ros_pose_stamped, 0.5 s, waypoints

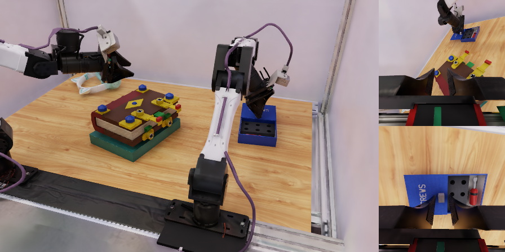R 496 -366 59, 4 -58 -82, -99 -10 2, 35. L 290 22 256, 68 -72 -11, -65 -53 -54, 34. Camera -556 -440 623, 81 26 -52, 30 -95 0
right_pose: {position: {x: 0.4961, y: -0.3664, z: 0.0594}, orientation: {x: 0.709, y: -0.637, z: 0.218, w: 0.210}}
right_gripper: {position: 0.0353}
left_pose: {position: {x: 0.2899, y: 0.0219, z: 0.2560}, orientation: {x: 0.571, y: -0.479, z: 0.662, w: 0.078}}
left_gripper: {position: 0.0341}

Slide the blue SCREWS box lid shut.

right_pose: {position: {x: 0.4972, y: -0.3670, z: 0.0605}, orientation: {x: 0.709, y: -0.637, z: 0.223, w: 0.207}}
right_gripper: {position: 0.0317}
left_pose: {position: {x: 0.2897, y: 0.0221, z: 0.2558}, orientation: {x: 0.571, y: -0.479, z: 0.662, w: 0.078}}
left_gripper: {position: 0.0353}
